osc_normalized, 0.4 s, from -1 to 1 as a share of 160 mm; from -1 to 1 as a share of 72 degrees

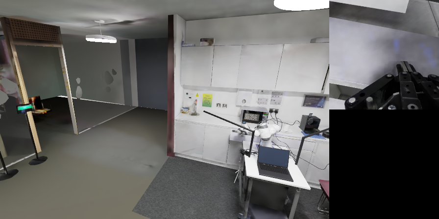R 218 307 -94, 49 -7 -87, -11 98 -14, 0. Camera -2589 581 1160, 88 36 -30, 37 -93 0

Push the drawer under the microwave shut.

[-0.003, -0.001, 0.003, 0.000, 0.000, 0.000, 0.99]
